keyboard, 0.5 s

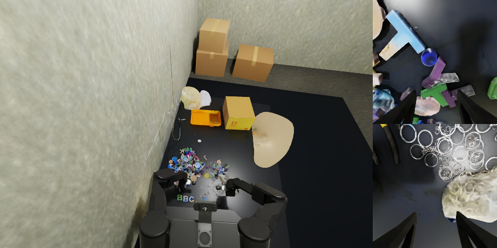R 344 1365 381, 8 100 -1, 6 1 100, 53. L -30 1441 464, -8 100 2, -16 0 -99, 52. Camera 1472, 0 79 62, 100 0 0

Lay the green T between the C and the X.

L> a1 f7 s3
